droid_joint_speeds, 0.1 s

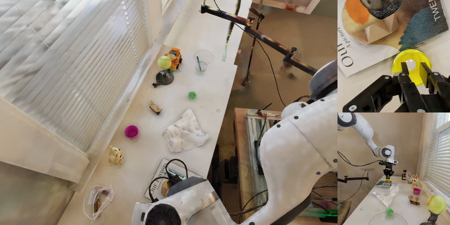R joints 27 8 4 -119 -1 127 -11, 487 296 42, -1 0 -100, -68 73 1, 24. Camera 486 267 799, 3 -45 -89, -100 -8 1

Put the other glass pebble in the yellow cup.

[-0.01, -0.22, -0.03, -0.05, 0.02, -0.18, 0.10, 0.72]
